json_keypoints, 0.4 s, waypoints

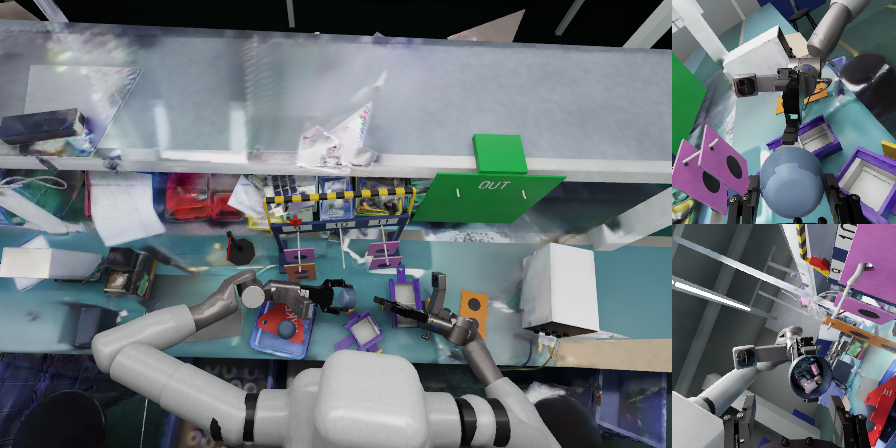R 268 -91 214, 21 92 33, 39 23 -89, 69. L 282 14 211, -1 -96 -28, -89 14 -44, 60. Camera 77 54 1222, 39 -1 -92, 2 -100 2
{"right": {"points": [242.7, -201.0, 173.9, 250.8, -100.8, 253.2, 286.0, -80.6, 173.8]}, "left": {"points": [283.5, 129.0, 244.0, 246.3, 19.2, 193.2, 317.4, 8.1, 228.5]}}

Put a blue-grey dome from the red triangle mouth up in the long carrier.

{"right": {"points": [242.6, -200.9, 173.7, 250.6, -101.0, 253.4, 286.2, -80.5, 173.6]}, "left": {"points": [274.3, 86.5, 234.1, 247.4, -34.0, 216.1, 308.9, -32.9, 244.6]}}
